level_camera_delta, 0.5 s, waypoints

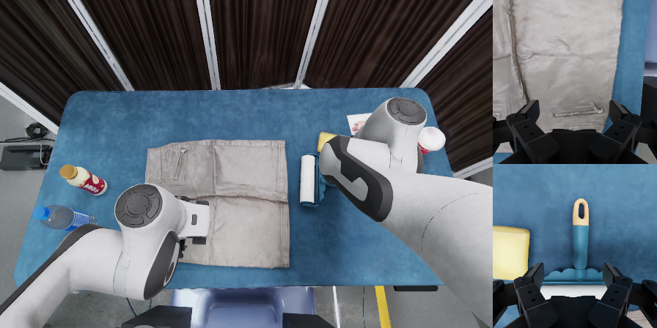R 303 745 255, 3 100 -1, -10 0 -99, 71. L -159 724 80, 0 100 0, -3 0 -100, 85. Camera 861, 1 94 34, 100 -1 0

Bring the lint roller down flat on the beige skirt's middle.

R496463491500501499514 L500500500500500500501
